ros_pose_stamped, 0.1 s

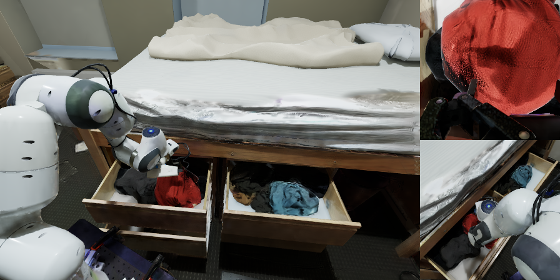R 543 80 -418, 18 3 -98, -50 86 -7, 88. Camera 21 -434 403, 68 36 -64, 47 -88 0
pose: {position: {x: 0.5434, y: 0.0805, z: -0.4178}, orientation: {x: -0.262, y: 0.960, z: -0.011, w: 0.093}}
gripper: {position: 0.0876}

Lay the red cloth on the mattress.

pose: {position: {x: 0.5479, y: 0.0798, z: -0.4173}, orientation: {x: -0.265, y: 0.959, z: -0.011, w: 0.099}}
